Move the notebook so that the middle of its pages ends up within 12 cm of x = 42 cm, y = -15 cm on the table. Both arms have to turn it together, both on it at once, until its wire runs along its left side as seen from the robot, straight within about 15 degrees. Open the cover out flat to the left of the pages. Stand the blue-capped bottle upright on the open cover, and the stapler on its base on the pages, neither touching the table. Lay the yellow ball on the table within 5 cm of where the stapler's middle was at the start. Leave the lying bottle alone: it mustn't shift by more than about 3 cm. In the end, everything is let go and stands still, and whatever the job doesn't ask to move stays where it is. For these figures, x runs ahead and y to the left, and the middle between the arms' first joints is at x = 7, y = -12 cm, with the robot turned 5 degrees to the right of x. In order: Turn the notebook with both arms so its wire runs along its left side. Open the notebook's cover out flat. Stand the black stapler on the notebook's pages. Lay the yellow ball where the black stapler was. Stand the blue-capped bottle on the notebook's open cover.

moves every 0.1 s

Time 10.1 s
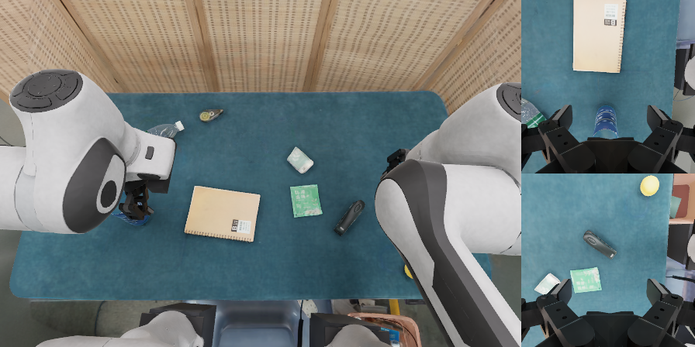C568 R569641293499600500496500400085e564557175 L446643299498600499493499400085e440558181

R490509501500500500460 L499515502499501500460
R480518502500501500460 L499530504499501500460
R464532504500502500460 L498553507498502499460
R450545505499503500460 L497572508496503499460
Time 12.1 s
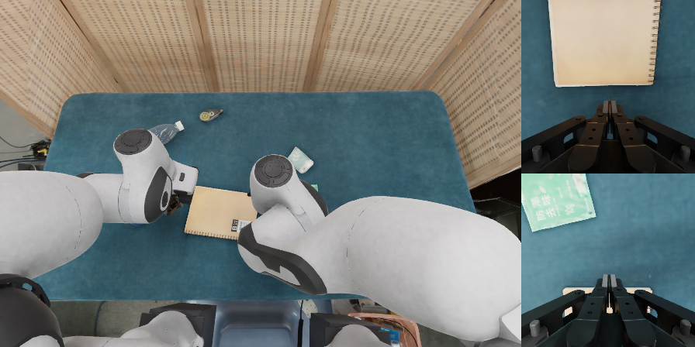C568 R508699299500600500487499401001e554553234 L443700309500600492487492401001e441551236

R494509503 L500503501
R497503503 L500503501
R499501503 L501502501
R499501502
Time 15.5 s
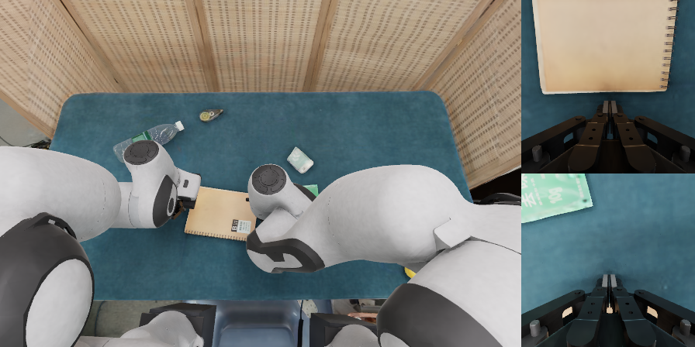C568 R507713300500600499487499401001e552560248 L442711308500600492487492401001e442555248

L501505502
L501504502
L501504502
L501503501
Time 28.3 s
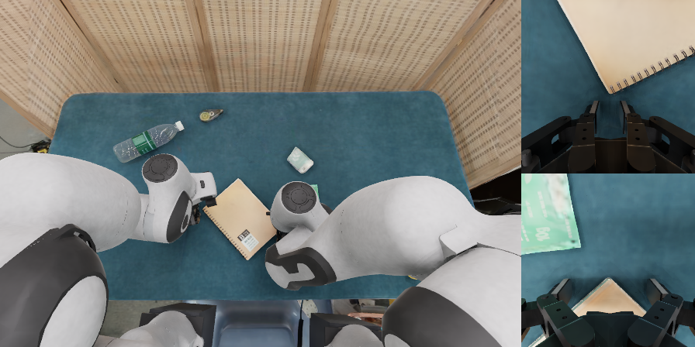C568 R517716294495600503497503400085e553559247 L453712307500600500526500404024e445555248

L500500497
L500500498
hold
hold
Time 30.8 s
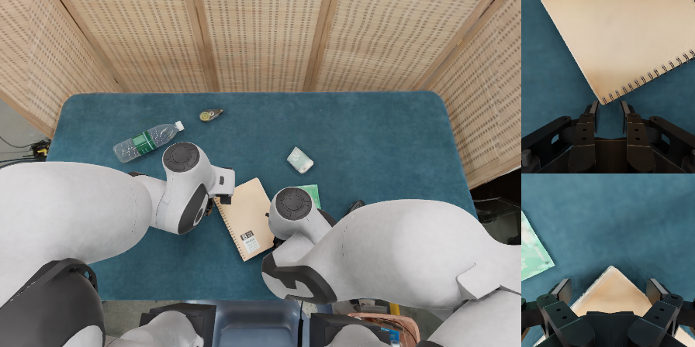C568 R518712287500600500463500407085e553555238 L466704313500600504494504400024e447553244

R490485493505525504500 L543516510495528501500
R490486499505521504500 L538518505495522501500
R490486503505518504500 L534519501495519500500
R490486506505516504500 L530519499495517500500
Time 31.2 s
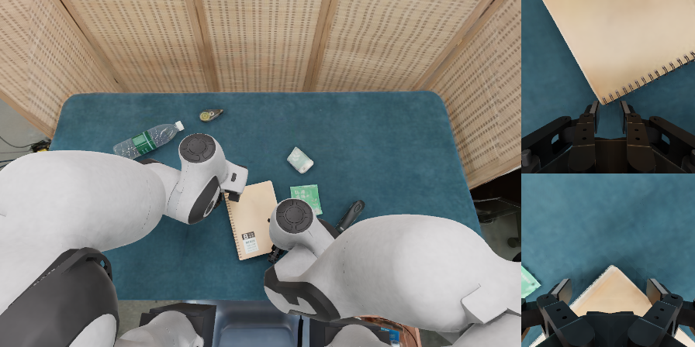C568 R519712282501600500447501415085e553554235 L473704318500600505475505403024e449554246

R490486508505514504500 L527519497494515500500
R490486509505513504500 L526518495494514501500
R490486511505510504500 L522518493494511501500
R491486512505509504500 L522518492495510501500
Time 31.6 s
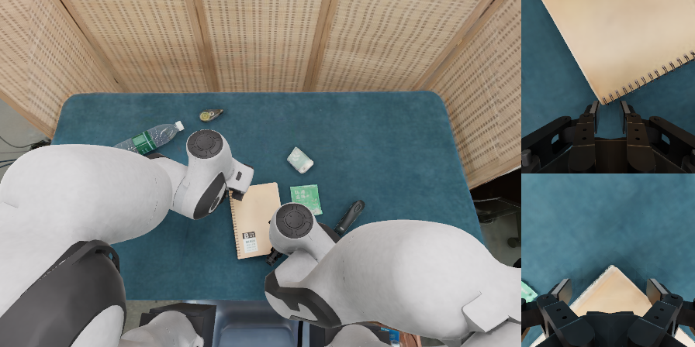C568 R519712280501600500440501420085e552554234 L476704320500600505467504406024e450555248

R491486512505509504500 L522518492495510500500
R491487511505510503500 L522518492494511500500
R491487512505510503500 L522518492494511500500
R491486513505508503500 L519518490494509501500
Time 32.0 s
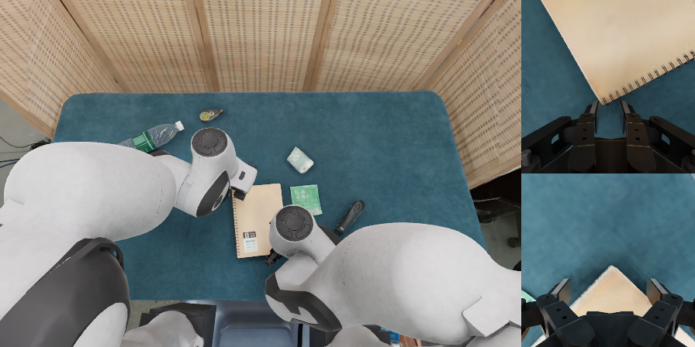C568 R519712279501600500435501424085e552554234 L479704321500600505461505408024e450555249

R491486515505505504500 L517519489494507501500
R491486516505503504500 L515519488494505501500
R492486516505503504500 L514518488494505500500
R492486516505503504500 L513518487494505500500
R492486516505503504500 L513518487494505500500
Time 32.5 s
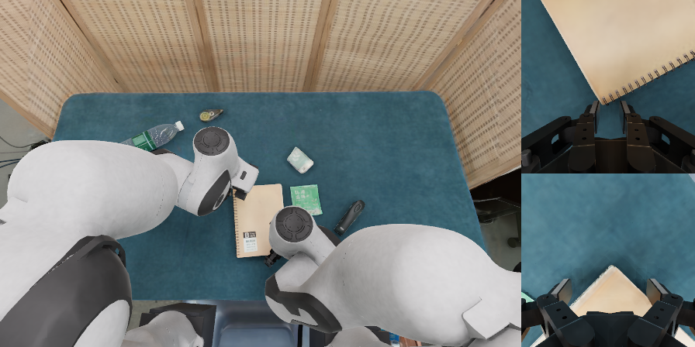C568 R519712279501600501434501425085e552553233 L479704321500600505460504409024e451556250

R492486516505503503500 L513518487494504500500
R492486516505503503500 L513518487494504500500
R491482515504503503500 L512524488495504500500
R490478513504502503500 L511530489495503500500
R486469512504502503500 L510533490496503500500
R482461511503501503500 L509534492497503500500
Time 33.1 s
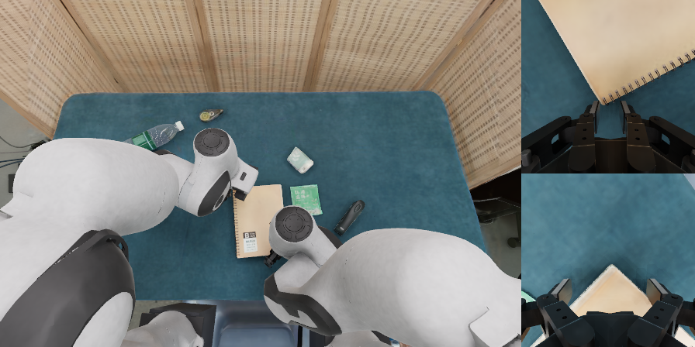C568 R519710278501600500433501426085e553553231 L479706321500600504459504409024e451556251

R475455510503500503500 L509530493497502500500
R470453509503500503500 L510525493497501500500
R467456507503500503500 L510520494
R465462506502500503500 L510517495
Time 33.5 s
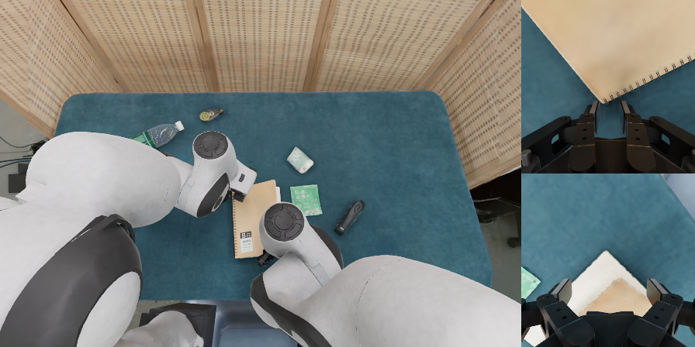C568 R513701278502600501435502424085e556550220 L478709321500600504459504409024e451558254

R470475503501500503500 L508514496499501500500
R474486499500501502500 L506512498
R479492497499501502500 L499505501500500500500
R482493495497501501500 L493499504
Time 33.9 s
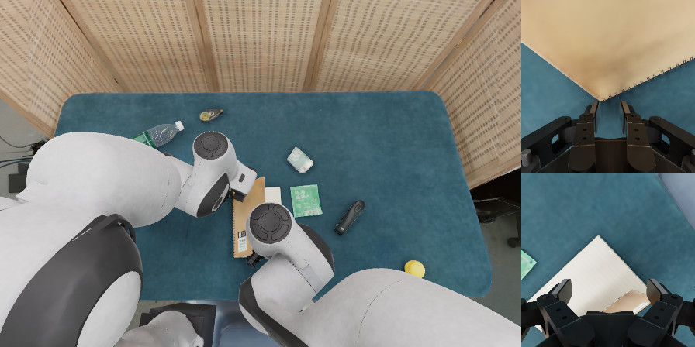C568 R507696278501600503436503423085e557550217 L478709321500600504459504409024e451558254

R483493494497501501500 L482488502
R483493492496501501500 L472478499
R484493492497501501500 L469475495
R480490494497501501500 L466469491
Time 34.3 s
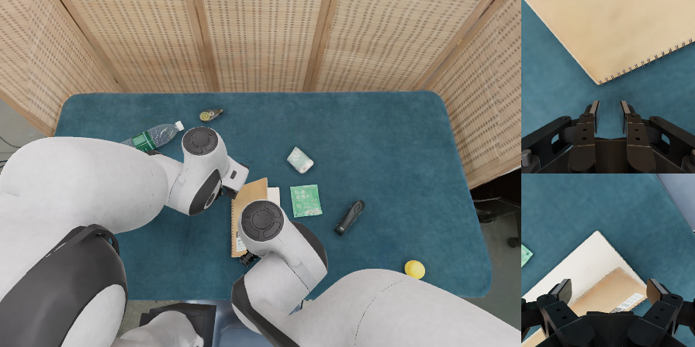C568 R503694278501600503437503422085e556550216 L471704322499600505460504409024e449555249

R477486496497501501500 L467467488
R474483499497501501500 L468465486
R479486498497502501500 L478474489
R477487500497502501500 L477473489
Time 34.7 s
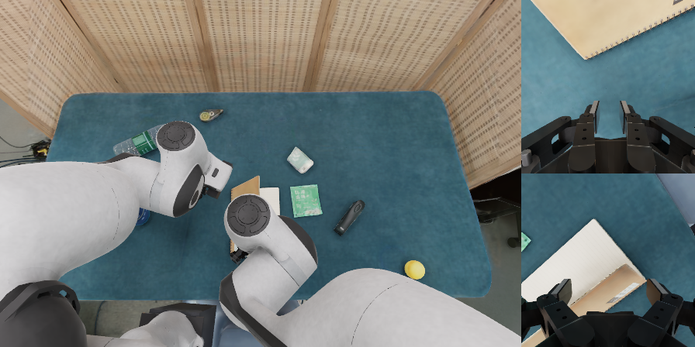C568 R497690280500600503437503422085e556550216 L462695320498600505460504408024e445551237

R475488503496502500500 L476473489
R471487505496502500500 L472470489
R476492503496501500500 L478477492
R473496506496501500500 L478474491500501497500
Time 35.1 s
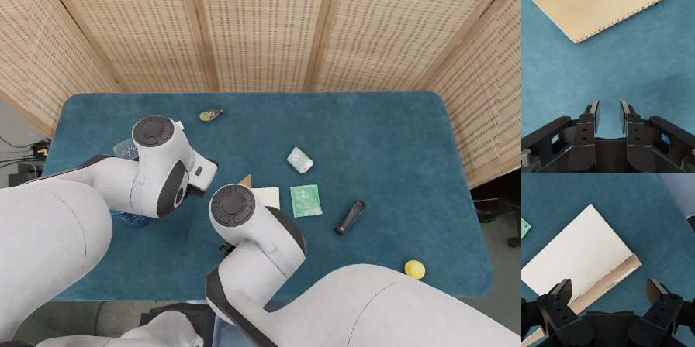C568 R491686283500600503436502423085e555550217 L454687317497600505460503408024e443549227

R472500507496501500500 L477472490500501497500
R468501510496501500500 L474468489500501497500
R475502507497500499500 L481475492500501496500
R473505508497500499500 L480473492500501496540
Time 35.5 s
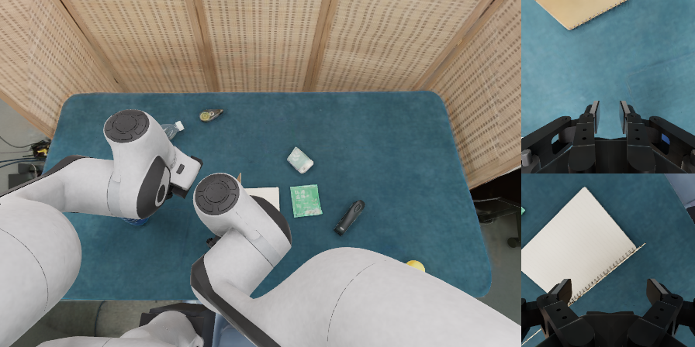C568 R484684286499600503436501423085e552551221 L446679315497600505461503408024e442549216

R472507509497500499500 L479472491499502496540
R468508510497500499500 L476468490498502496540
R474507507497500498500 L482475493499502496538
R473510506497500498500 L481472495500502497525
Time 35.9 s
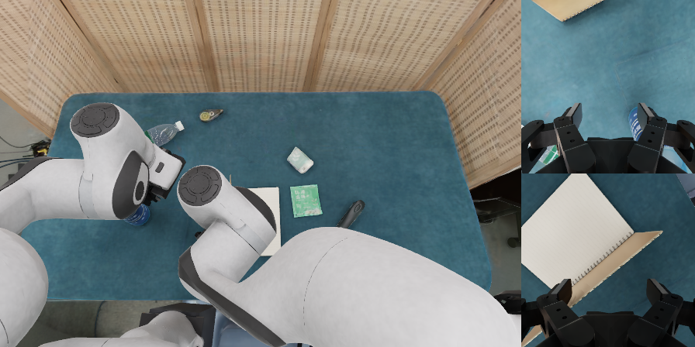C568 R477685290499600503436501424085e549553227 L439671312498600504461503408069e441550207

R473512505497500498500 L479469496499503497512
R470514506497499499500 L475465495499503497500
R476512503497499499500 L480472498499503497500
R476514502497500499500 L476472498499503498500
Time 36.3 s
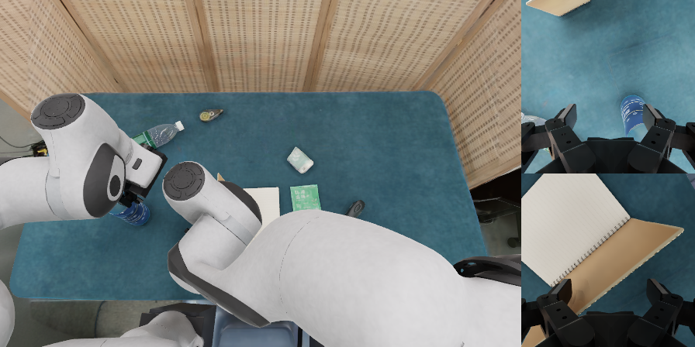C568 R471688292499600502436501423085e545555233 L432663310499600503462502408076e441551200

R476516501 L473473497499503498500
R474518501 L467471495498503499500
R471521500 L461474494499504498500
R470523499 L456478493499504498500
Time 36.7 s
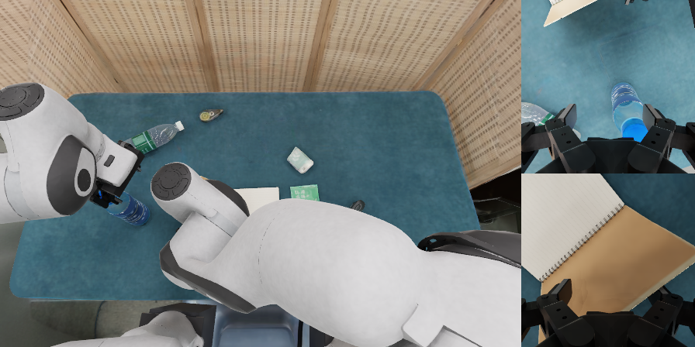C568 R464692293500600502436501423085e541558238 L422656307498600502462501407076e441552195

R473522499 L462485494499504498500
R470522499 L461492493499503498500
R466522499 L460496493498504498500
R472517499 L470498496498504498500
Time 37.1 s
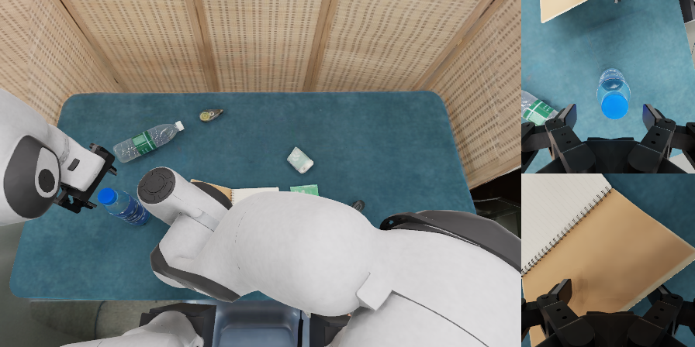C568 R457697292500600501436501423085e535562243 L411653303499600501462500407076e441553193

R466514498 L481499500499504498500
R460511498 L492499504499504498500
R464493499 L497499505499504499500
R470477499 L499499506499504499500
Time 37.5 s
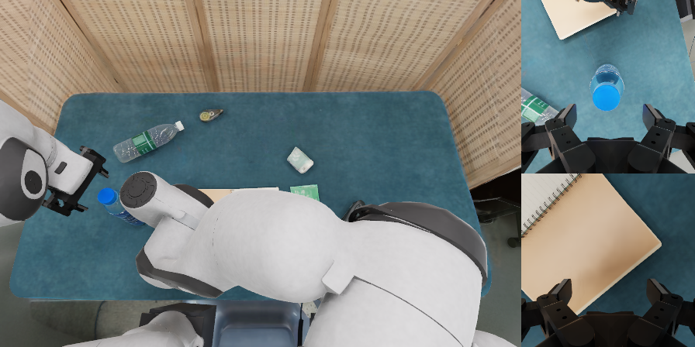C568 R447699291499600501436500423085e531566245 L407653302499600501462500408076e441553193

R494468500499496499481 L499499506499504499500
R514463501499492499481e517481480 L499500506499503499500
R525467498498491499482 L499501505
R539476496497488499495 L500502505
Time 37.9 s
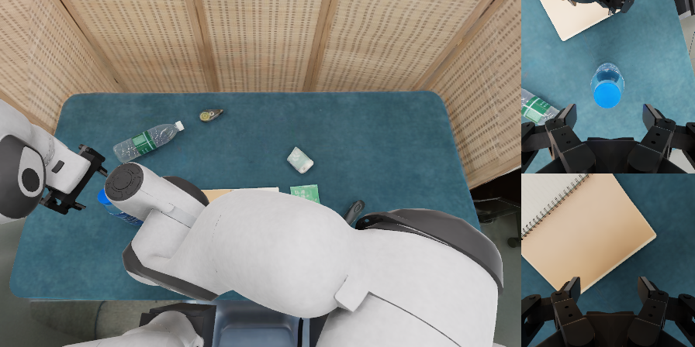C568 R447691294500600503441503419066e532564242 L407652303499600501459500409076e441553193

R548485492496485500500 L501503504
R553492490496484500500 L501503503
R557495490496483501500 L502502502
R556496491497482502500 L503501501
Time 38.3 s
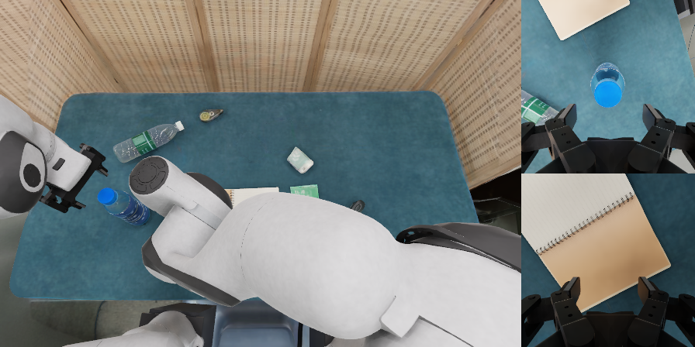C568 R461689296502600502455503411066e539559238 L406653304499600499459499409076e440552195

R553495490497482502500 L503499501
R553495490497482502500 L503499500
R552494490497482502500 L502499500
R550494490498482503500 L502499500
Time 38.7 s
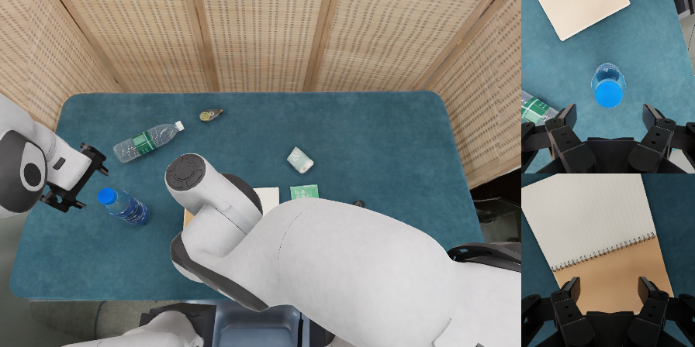C568 R476689296502600501472502404066e545555234 L407653304499600499459499409076e440552196

R551494491498482503500 L502499500
R552495491498482502500 L502499500
R552495492498483502500 L502499499
R552495493498483502500
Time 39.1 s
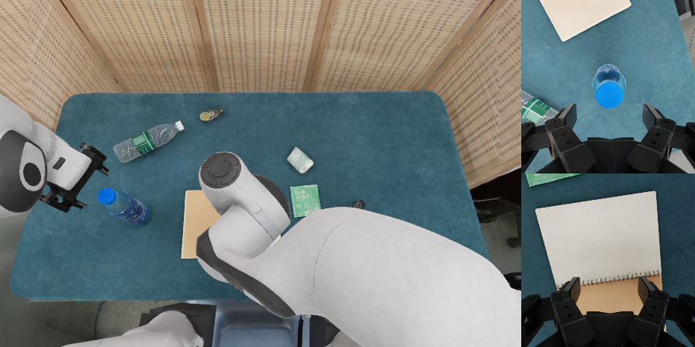C568 R490689297503600501490501401066e550553229 L407653304500600499459499409076e440552196

R552495493499482503500
R550495493499482503500
R551495493499482503500
R551496493499482503500
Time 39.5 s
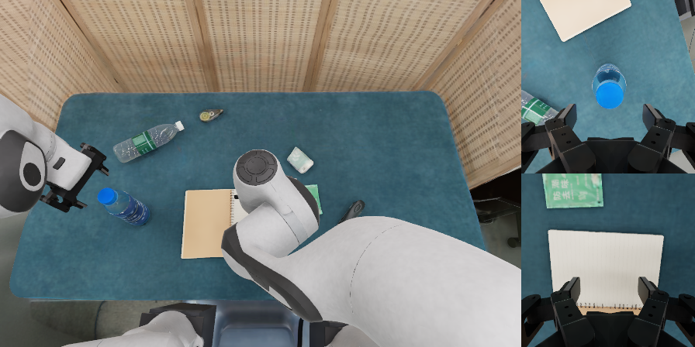C568 R505688297502600501509500400066e555551224 L407653304500600499459499409076e440552196

R550496493499483503500
R550496493499483503500
R550496493499482502500
R548496493499483503500
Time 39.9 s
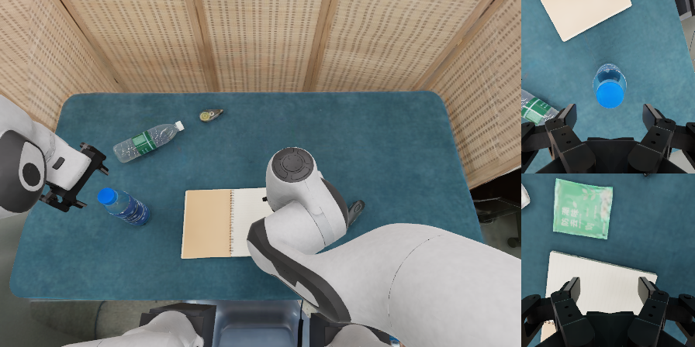C568 R519688298502600500526499404066e559550220 L407653304500600500459500409076e440552195

R548496494500482503500
R549496494500482503500
R548496494500482503500 L501502498
R549496494500482502500 L500501499
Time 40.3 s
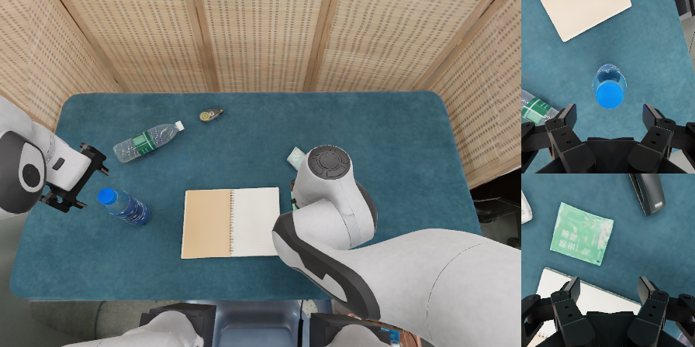C568 R534688299501600499543499410066e563549216 L407653304500600500459500409076e440552195

R549496495500481502500
R549496496501481501500
R550497496501481501500
R551497496501481501500
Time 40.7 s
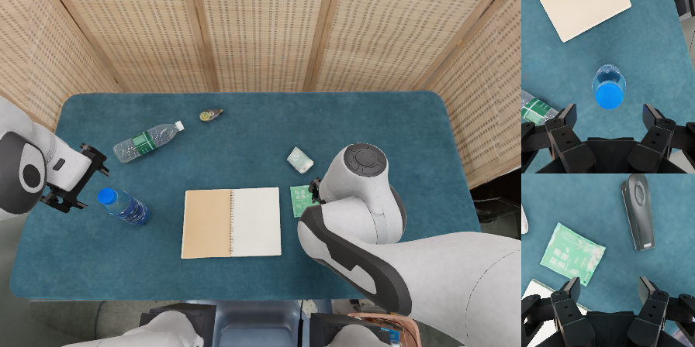C568 R548688299501600499558499419066e567549214 L407653304500600500459500409076e440552195

R549497495501481501500
R545501495501483501500
R539503495501486501500
R532505494501488500500
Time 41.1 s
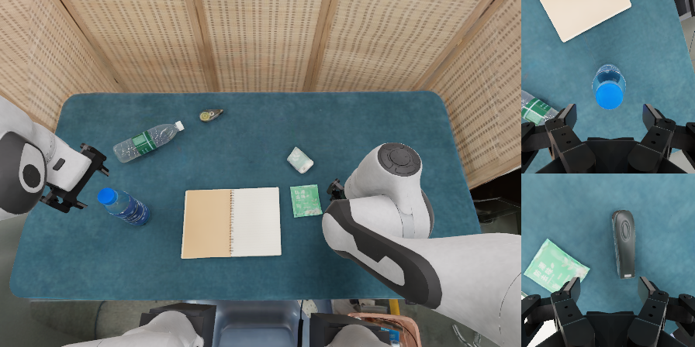C568 R561688300500600500570499428066e570549213 L407653304500600500459500409076e440552195

R525506494501490500500
R517505495500493500500
R513507495500495501500
R512508496500497501500
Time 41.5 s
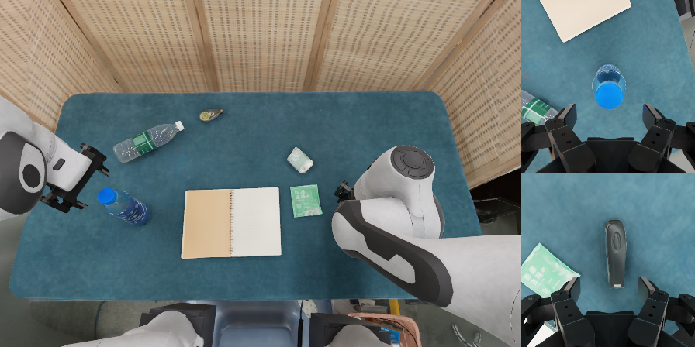C568 R566689300500600500573500432066e571549213 L407653304500600500459500409076e440552195

R512509496
R512511496
R512512496
R512512497
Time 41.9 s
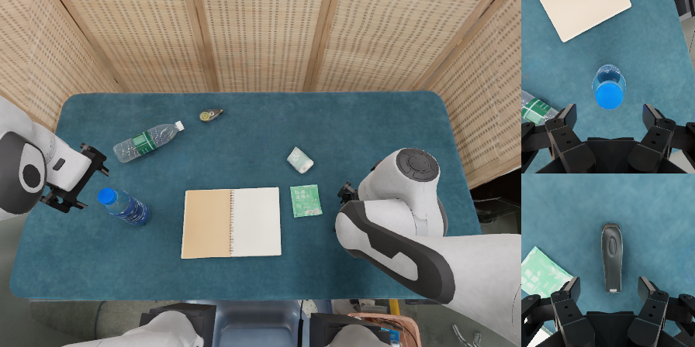C568 R568691300500600501574501432066e571549214 L407653304500600500459500409076e440552195

R511511497
R509509497
R507507497
R505505497
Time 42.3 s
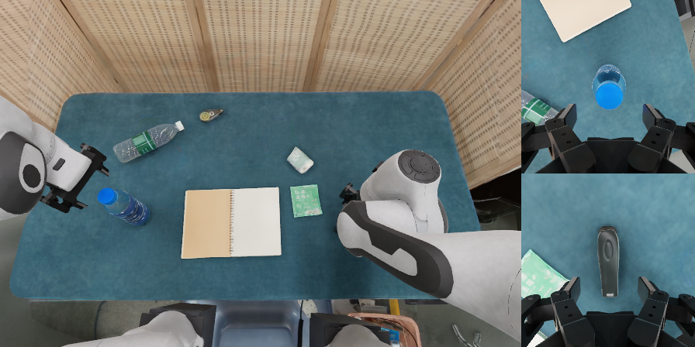C568 R570692299500600500574500432066e571549216 L407653304500600500459500409076e440552195

R504504497
R503504497
R501503498
R499502499
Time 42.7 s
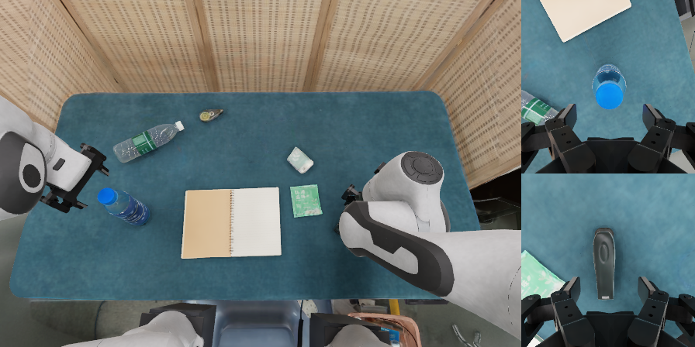C568 R572693299500600500575500434066e571549217 L407653304500600500459500409076e440552195

R498501500
R497500500
R497500500
R498499500
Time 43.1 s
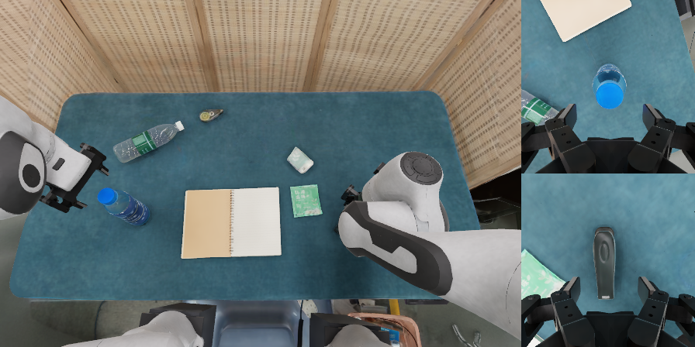C568 R571694299500600500575500434066e571549217 L407653304500600500459500409076e440552195

hold
hold
hold
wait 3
R500510504500499500500
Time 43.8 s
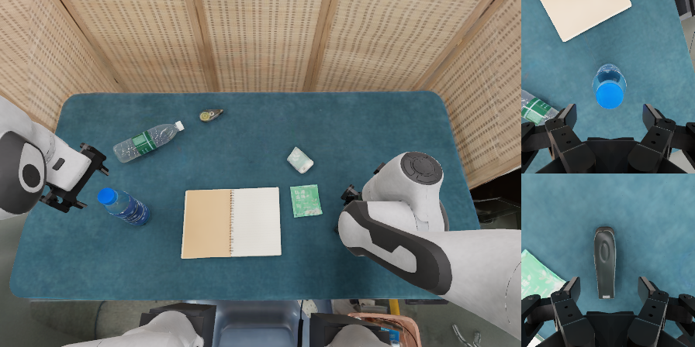C568 R571694299500600500575500433066e570549218 L407653304500600500459500409076e440552195

R501521507500498500500
R502532507
R502541506
R501543504
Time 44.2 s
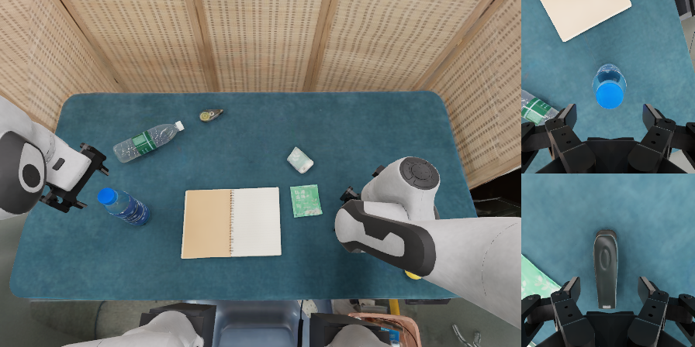C568 R572700300498600501575502434066e569551225 L407653304500600500459500409076e440552195

R499542504
R498529506
R497517508
R497507509
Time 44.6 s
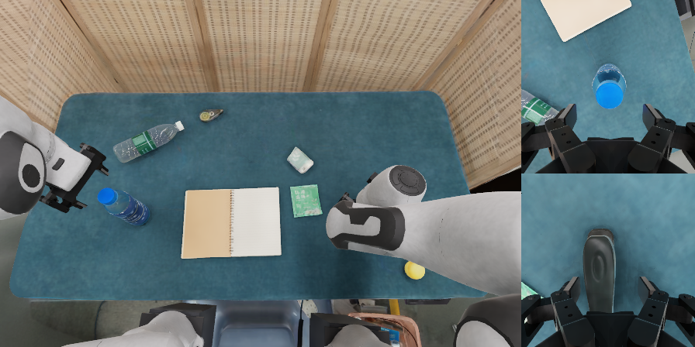C568 R572709299499600500575500434066e565553237 L407653304500600500459500409076e440552195

R496501509
R496498507
R496499505
R498500502
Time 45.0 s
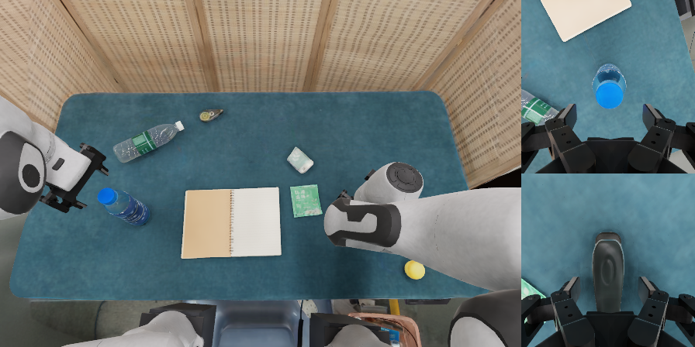C568 R571709301500600501576501435066e565554237 L407653304500600500459500409076e440552195

hold
R502501499499501499460
R503501498499501499460
R502501499499501499460
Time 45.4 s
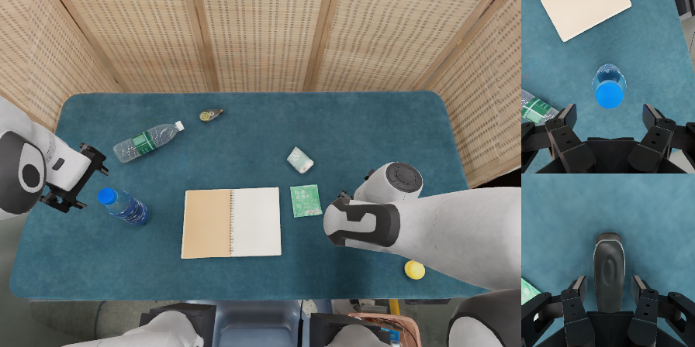C568 R571709301500600501576501435044e565554238 L407653304500600500459500409076e440552195

R501501499499500500460
R500501500499500500463
R500500500499500500471
R500500500500500500471
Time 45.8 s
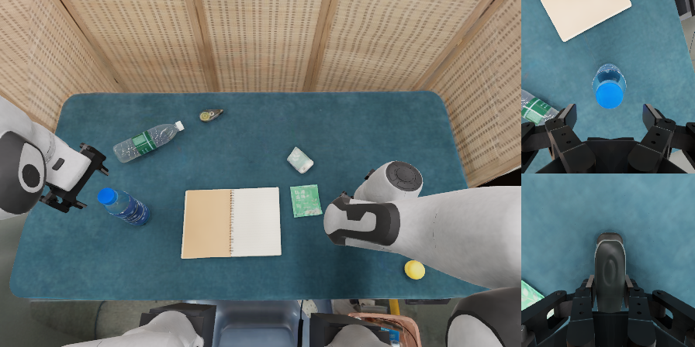C568 R571709301500600500576500435029e565554238 L407653304500600500459500409076e440552195

R500500500500500500471
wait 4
R497486499
R494473499
R477459499
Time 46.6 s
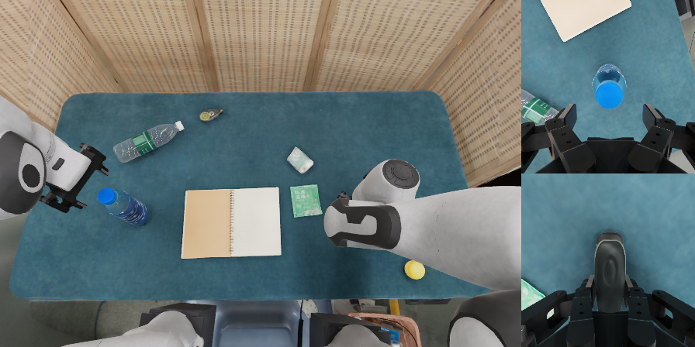C568 R571708301501600498576498435029e565553236 L407653304500600500459500409076e440552195

R462447499502499501490
R451453498503498502490
R444464496503496502490
R443477493502496502490
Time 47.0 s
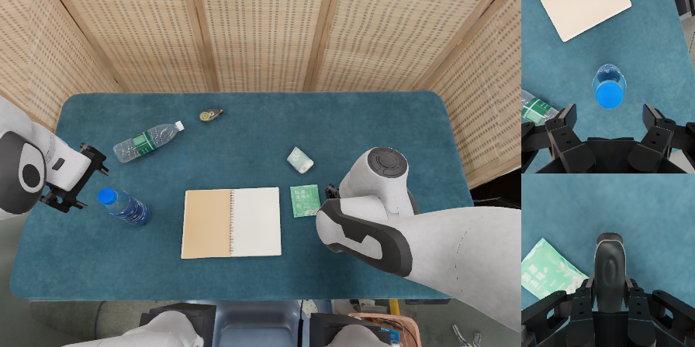C568 R558697302501600499577499436029e566550225 L407653304500600500459500409076e440552195

R460489491501497501490
R462494491
R461494493501498501490
R455494494501497501490
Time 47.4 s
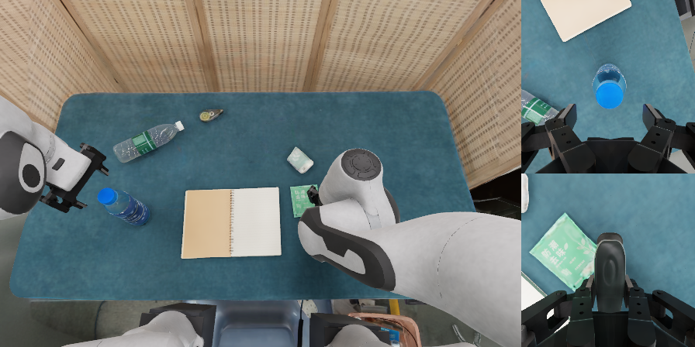C568 R546696301501600499578499438029e564550224 L407653304500600500459500409076e440552195

R463494495501497501490
R460493497
R458494498500498502490
R453494499
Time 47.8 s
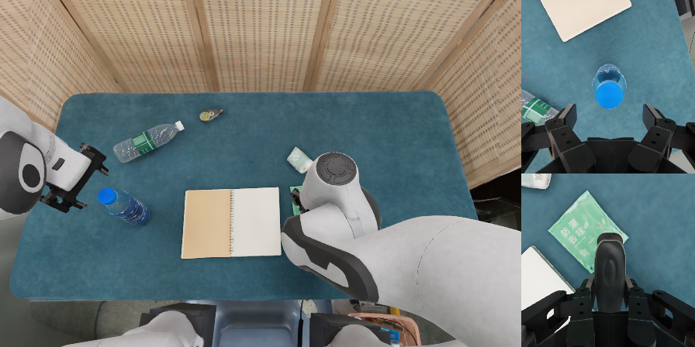C568 R535695299502600500580499440029e562550223 L407653304500600500459500409076e440552195

R461496500
R458497499499499502490
R456498499
R451498499499499502490
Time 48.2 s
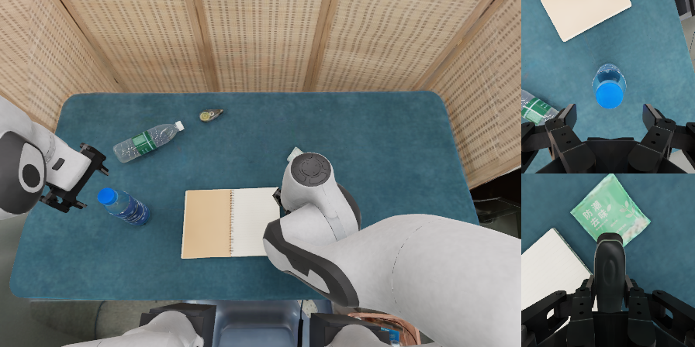C568 R524694299502600501581499442029e559551225 L407653304500600500459500409076e440552195

R459498499
R458501499499499502490
R457504499499499502490
R461505499
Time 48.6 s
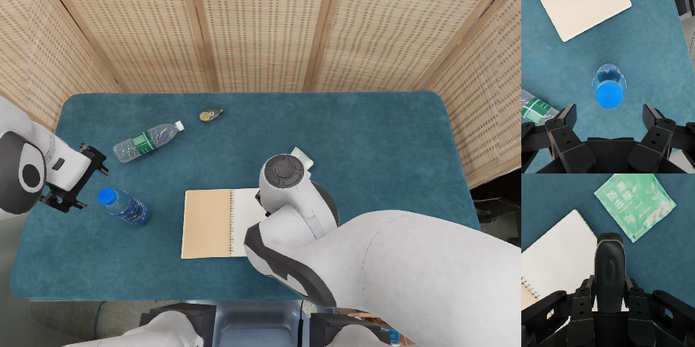C568 R513695299502600501582499443029e555552228 L407653304500600500459500409076e440552195

R463511499
R469515499499500502490
R477514500
R483516501
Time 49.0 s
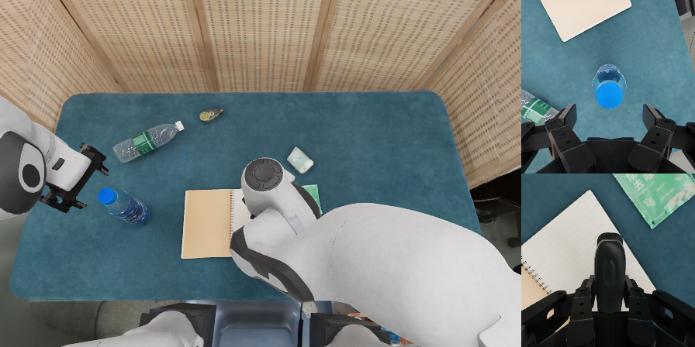C568 R505699298502600500583498444029e551554232 L407653304500600500459500409076e440552195

R486515502
R488513502
R489511502
R490506502
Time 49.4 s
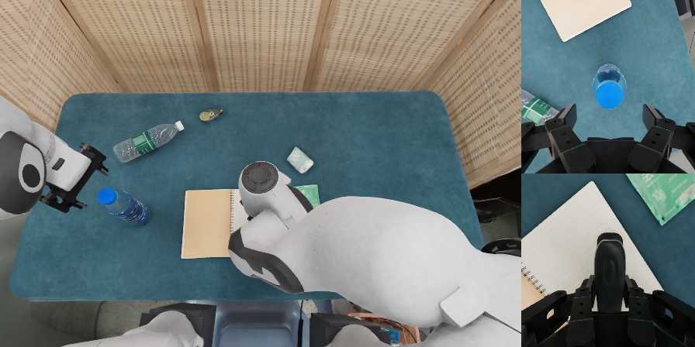C568 R504704298502600499583498444029e548556237 L407653304500600500459500409076e440552195

R491505502
R492504502
R493504502
R493503502
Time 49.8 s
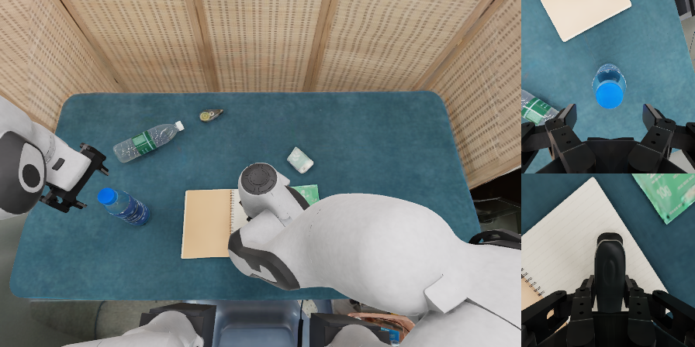C568 R503706298502600499583498444029e546557238 L407653304500600500459500409076e440552195

R494502502
R494501502
R494500502
R494500502
R494500502
R494500502
R494500502
